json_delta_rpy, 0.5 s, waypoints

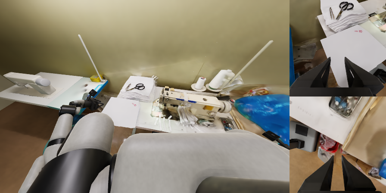R 149 -638 72, 26 9 -96, 30 -96 -1, 22. L 475 433 148, 58 -44 -68, -61 -79 -1, 39. Base. Camera 63 61 669, 68 2 -74, 0 -100 -2

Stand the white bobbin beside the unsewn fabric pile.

{"right": {"position": {"x": 0.1, "y": -0.1, "z": 0.0}, "grip": 0.25}, "left": {"position": {"x": 0.1, "y": 0.1, "z": -0.3}}, "base": {"forward": -2.5, "left": -8.5, "turn_left": 2.8}}
